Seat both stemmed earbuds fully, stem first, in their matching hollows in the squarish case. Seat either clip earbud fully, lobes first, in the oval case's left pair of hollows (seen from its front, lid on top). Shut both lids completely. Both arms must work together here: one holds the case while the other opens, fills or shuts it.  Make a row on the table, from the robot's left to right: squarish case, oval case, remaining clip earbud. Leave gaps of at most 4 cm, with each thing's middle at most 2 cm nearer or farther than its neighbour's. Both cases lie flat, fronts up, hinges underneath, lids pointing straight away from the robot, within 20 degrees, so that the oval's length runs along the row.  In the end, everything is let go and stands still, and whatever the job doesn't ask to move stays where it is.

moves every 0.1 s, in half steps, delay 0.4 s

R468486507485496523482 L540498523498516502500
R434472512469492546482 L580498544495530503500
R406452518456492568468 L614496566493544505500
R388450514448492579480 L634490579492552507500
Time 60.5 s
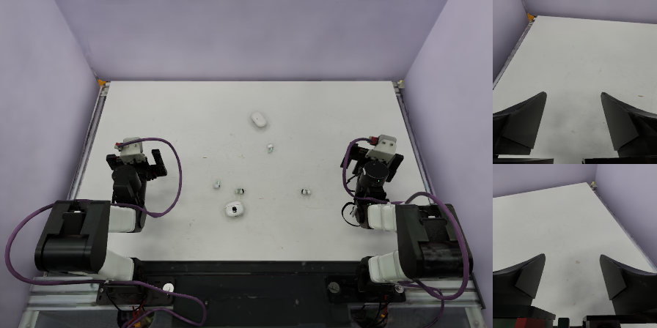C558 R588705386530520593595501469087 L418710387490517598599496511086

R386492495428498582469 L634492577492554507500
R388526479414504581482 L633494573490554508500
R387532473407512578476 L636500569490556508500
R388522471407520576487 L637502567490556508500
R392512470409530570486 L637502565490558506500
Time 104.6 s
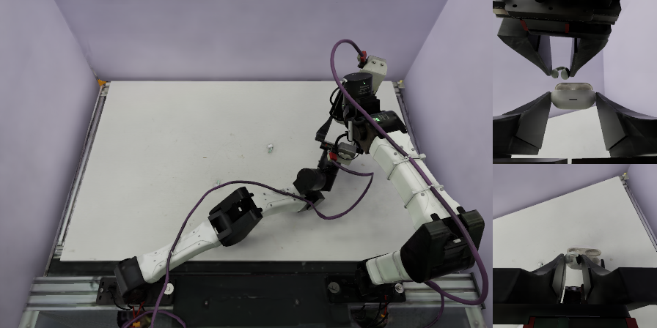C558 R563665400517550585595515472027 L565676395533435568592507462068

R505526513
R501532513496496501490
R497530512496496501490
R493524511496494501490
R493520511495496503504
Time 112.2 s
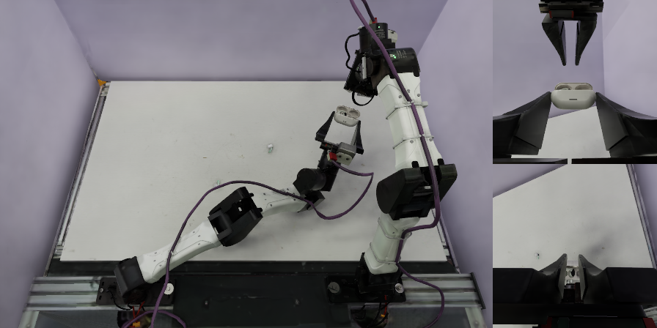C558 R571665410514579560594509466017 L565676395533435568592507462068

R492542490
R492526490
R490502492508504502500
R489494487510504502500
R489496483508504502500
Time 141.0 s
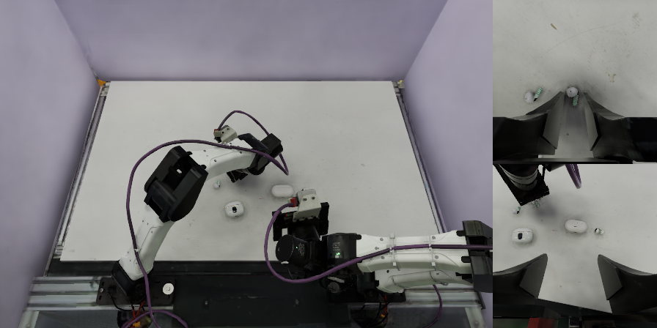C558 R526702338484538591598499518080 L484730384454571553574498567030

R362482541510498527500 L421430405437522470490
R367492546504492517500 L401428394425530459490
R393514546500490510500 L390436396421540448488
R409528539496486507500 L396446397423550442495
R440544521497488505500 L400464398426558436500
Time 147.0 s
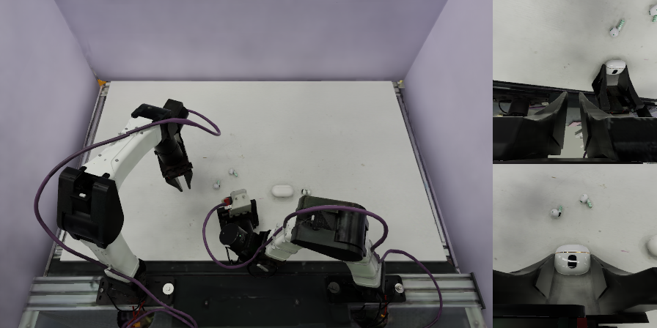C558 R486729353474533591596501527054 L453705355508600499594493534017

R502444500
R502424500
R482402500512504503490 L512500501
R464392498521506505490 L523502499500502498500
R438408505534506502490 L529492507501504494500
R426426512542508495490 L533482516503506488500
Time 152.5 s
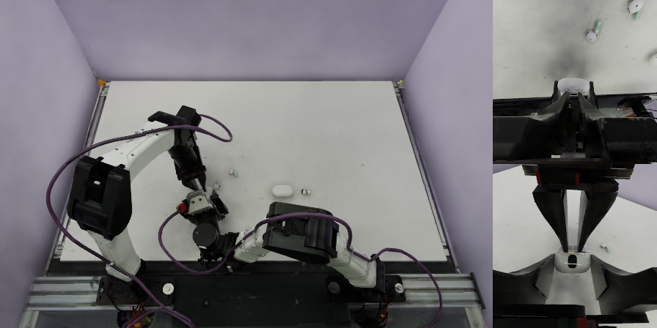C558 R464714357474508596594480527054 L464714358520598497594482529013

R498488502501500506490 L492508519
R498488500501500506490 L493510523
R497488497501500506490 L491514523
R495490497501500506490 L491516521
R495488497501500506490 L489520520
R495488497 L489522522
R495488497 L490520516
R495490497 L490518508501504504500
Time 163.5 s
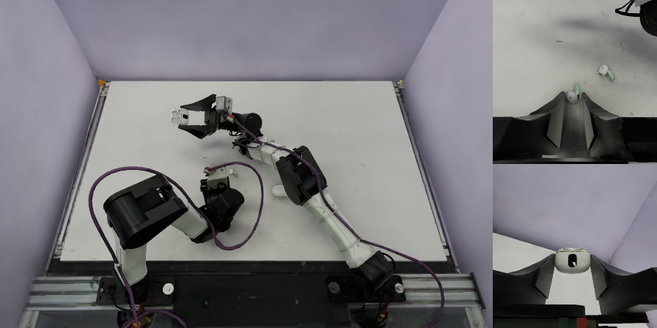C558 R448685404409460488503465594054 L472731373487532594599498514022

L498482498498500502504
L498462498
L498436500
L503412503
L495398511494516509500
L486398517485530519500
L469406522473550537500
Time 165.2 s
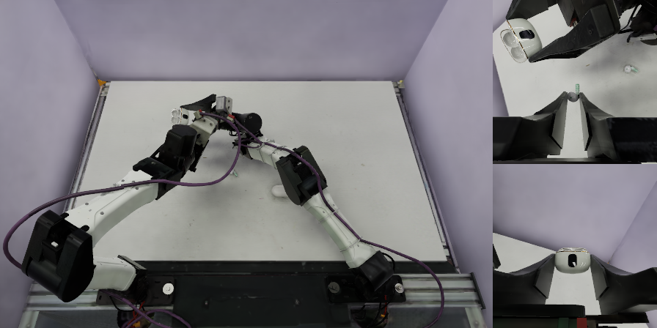C558 R448685404409460488503465594054 L455696383515559579585533459018

L469436530470618516500
L483458521474602505500
L501482506476588497500
L528522475477562493500
L544534469483542492500
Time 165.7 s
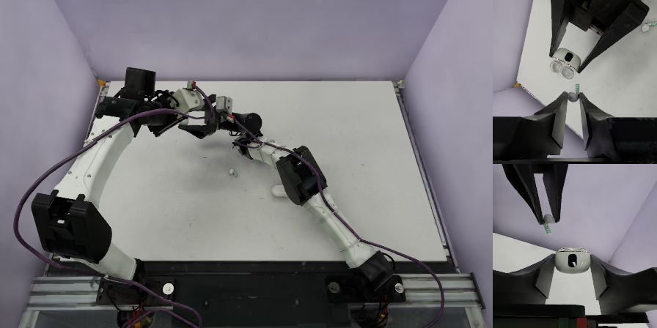C558 R448685404409460488503465594054 L442676398537578551536539415018

L542524468490526492500
L535508479496516491500
L529490488502512490500
L527488490502508490500
L525488489502508492500
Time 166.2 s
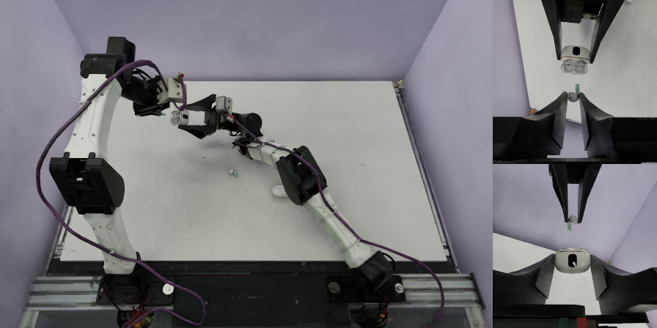C558 R448685404409460488503465594054 L439679402548583528506529405018

L525486491502506492500
L522484493504506493500
L516484493503504495500
L507486495
L503488497
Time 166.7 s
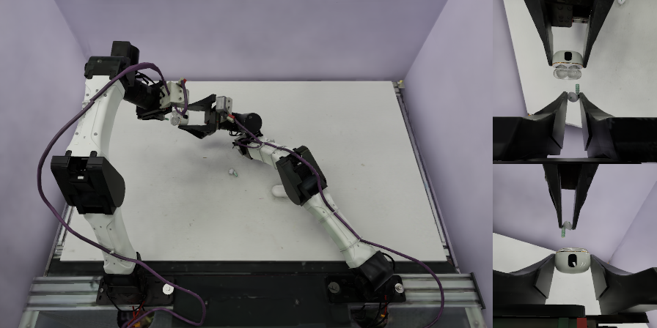C558 R448685404409460488503465594054 L441681401549583525503527404018

L500494498
hold
hold
L498504502
L498504502
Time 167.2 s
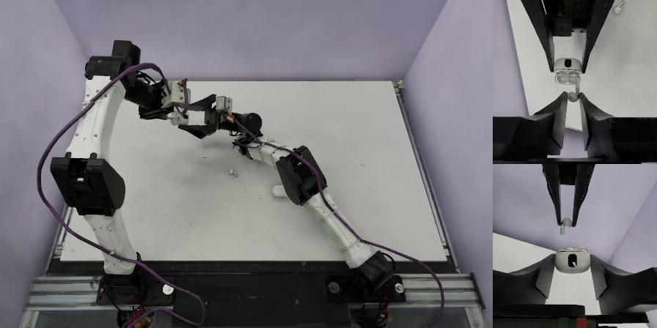C558 R448685404409460488503465594054 L443678400553581525502528404018

L498504502
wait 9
L501512504
L505522507498500502500
L504522509
L506520511
L505522515498500502500
L505526515
L503524515
L505524515
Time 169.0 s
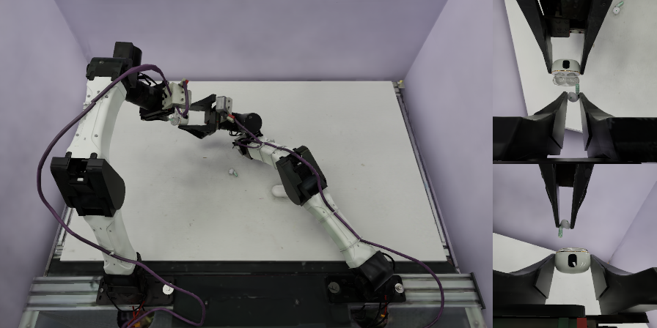C558 R448685404409460488503465594054 L444680400553581524501528404018

L507522514
L508522512
L506518511
L502514511
L498514510
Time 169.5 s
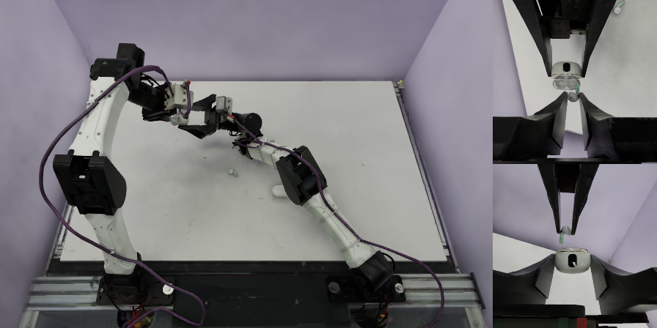C558 R448685404409460488503465594054 L445682401553582523500527404018

L498514508496494501500
L498514508496494501500
L499514506
L499508504
hold
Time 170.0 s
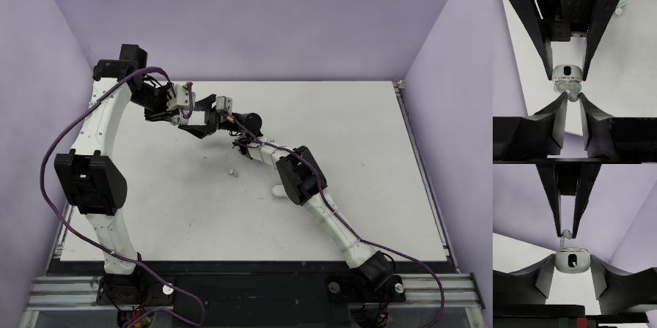C558 R448685404409460488503465594054 L446683402553581524500528404018

hold
hold
L502500498
L502500498500500502500
L504502499
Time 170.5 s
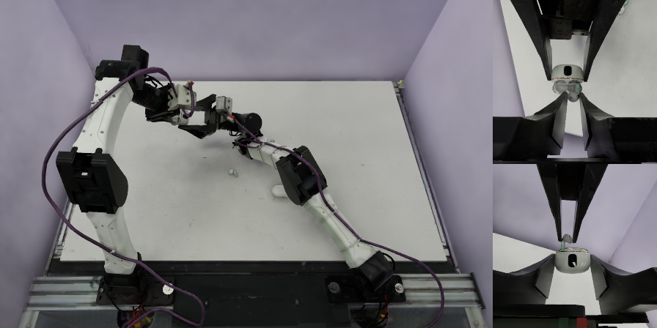C558 R448685404409460488503465594054 L445685402552582523502526404018

L506504499
L506506501
L508510502
L509510504
L511512505
L513510505
L513510505
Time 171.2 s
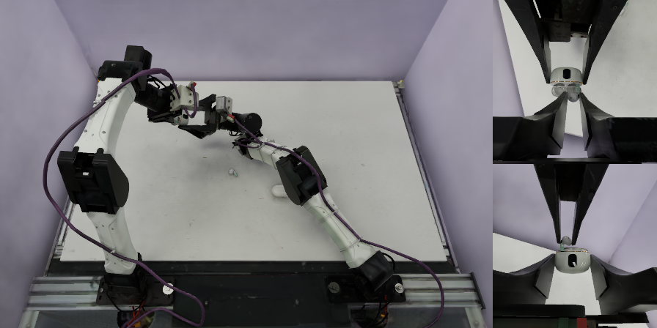C558 R448685404409460488503465594054 L447686402551583523502526403018

L510506502
L506502501
L504500501
L504500499
L504500499
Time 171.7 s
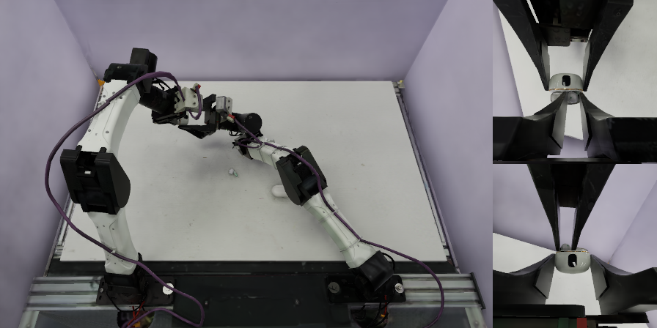C558 R448685404409460488503465594054 L449688403551583523502526403018

L504500499
L504500499
L504498499
L504498499
L505498497
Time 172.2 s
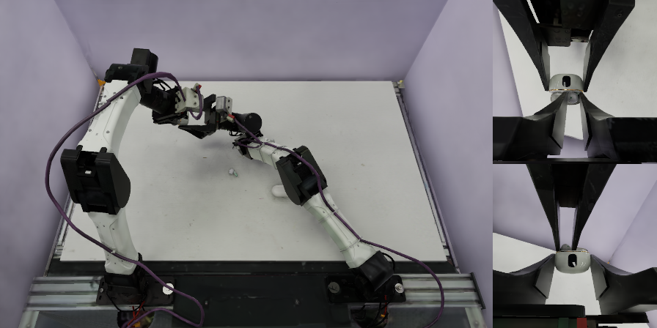C558 R448686404409460489503466594054 L449688403551583523502526403018

L502498498
L502498498
L503498497
L502498498
L502498498
L502498498
L502498498
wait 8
L502498498498500500514
L502498498500500500505
hold
L500500500500500500495
hold
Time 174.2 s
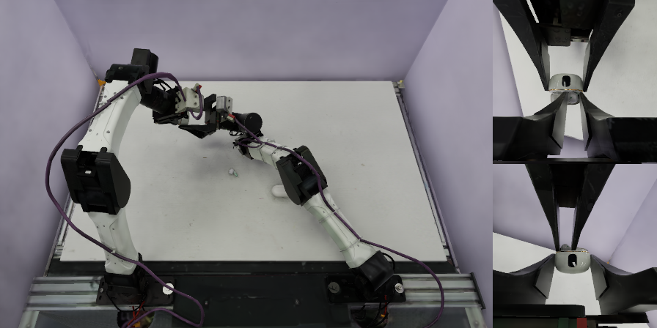C558 R448686404409460489503466594054 L449688403551583524502526403019

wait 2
L494494499
L491488496
L487482493
L483474494
L481462492
L478454489
L481462494
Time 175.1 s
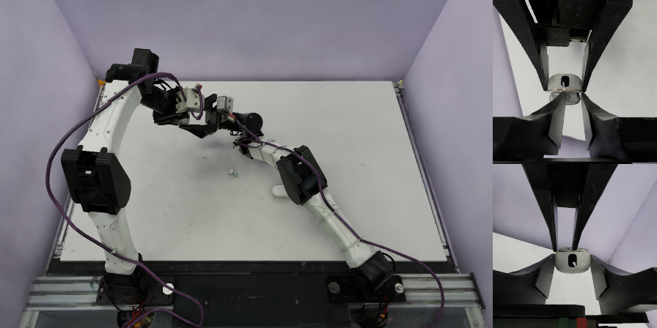C558 R448685404409460489504465594054 L449688403551583523502526403023

L480476496
L480486498
L479488502503498505500
L481488504505498503500
L480488506505498503500
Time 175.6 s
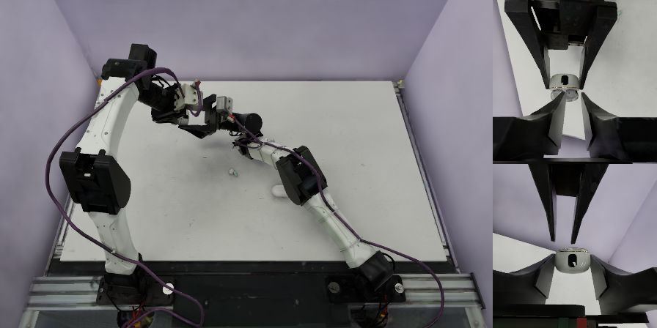C558 R448685404409460488504465594054 L450683400553582521502524403023

L480490506505498503500
L482490506505498503500
L487490505505498503500
L493492503
L496494501
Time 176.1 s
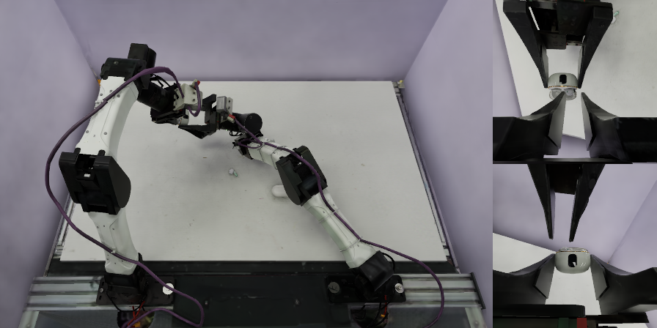C558 R448685404409460488504465594054 L449683400552583520501523403023

L496494501
L498496502
hold
hold
hold
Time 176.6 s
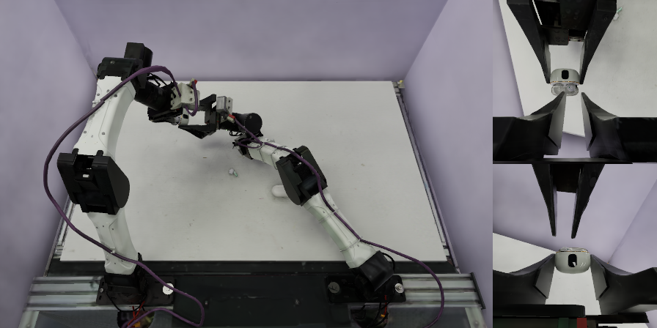C558 R448685404409460489503465594054 L448682400552583522502525403023

hold
hold
R531482509503500497490 L497486495
R559464519505498495490 L494470489
R585448525506496493490 L494470489498496500500
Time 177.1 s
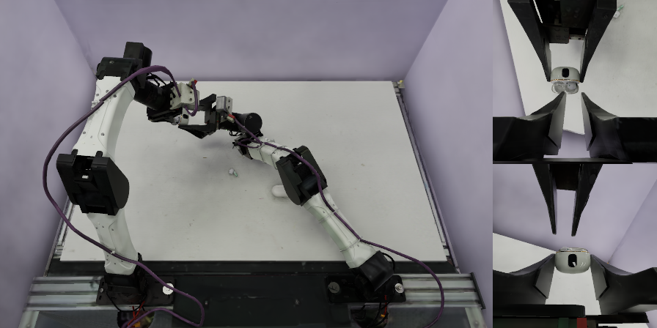C558 R448685404409460489503466594054 L447682400551583523502526403023

R604440531508494493490 L495482485494494499500
R613442527504492491490 L497514477479468495500
R607450518501490488490 L501534469465442492500
R599450506495490487490 L508546465455418490507
R598442501493490486490 L516550467453406490507
R599434497489492487490 L527552469454400488509
R603430498487494487490 L531554470456398488500
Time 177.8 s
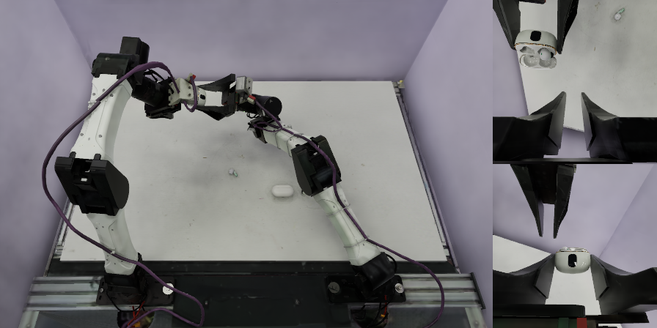C558 R464670411409461488505461592054 L447678399550583525507525403023

R599442495478496487490 L535554471456394488506
R595452495472496486490 L539554472457392490500
R588468491466496486490 L549558472459392493506
R584476492462496485490 L556562471458390495500
R582484492458496487490 L563568473460390497507
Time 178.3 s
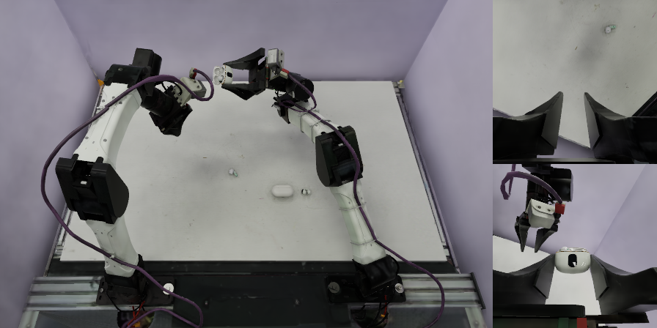C558 R486649413408463488504461592054 L450687391540588526560496420033

R582486492458496487490 L569572474461388502500
R554504496466496488490 L576586480460388505500
R529520500474494490490 L584604484459388511500
R505536505479494491490 L590624489457390519500
R496548509481494492490 L596628493459390526500
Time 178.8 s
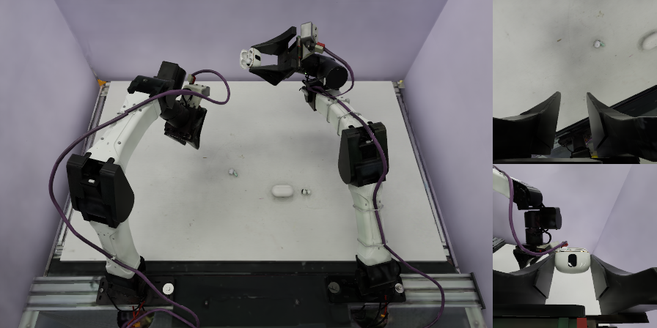C558 R501637411406465494504473596054 L459694385529593524591481464041

R496546509485496493490 L586618501469402528500
R495546511485496495490 L570610497475414527500
R495544511487498495490 L534602495483438523500
R497534512491498496490 L508598493488456518500
R498528510495500497490 L491572496491474514500
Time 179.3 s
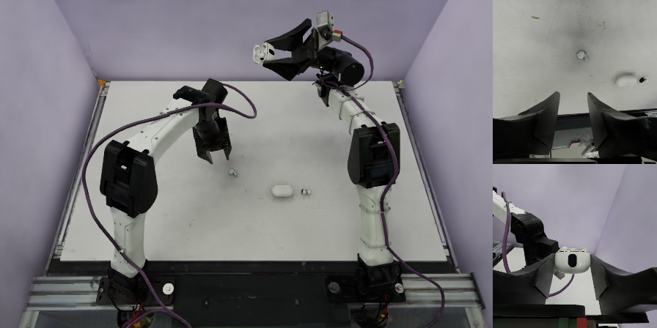C558 R508632410406467496503480598054 L479710381512598514596485523043

R498520510 L487554495493484513500
R498516510 L488544497495490511500
R498514508 L487542495495492511500
R499510506 L487540493493494511500
R499504504 L486540491493496511500
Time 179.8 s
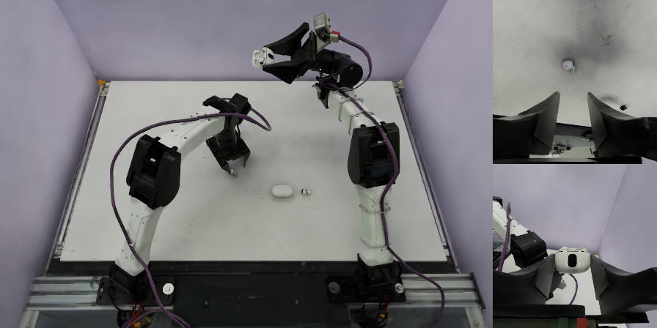C558 R508636410405469496501484599054 L487723381502600508586494551043

L486538489492498510500
L488528491494498509500
L493512494
L497500497
L498494498
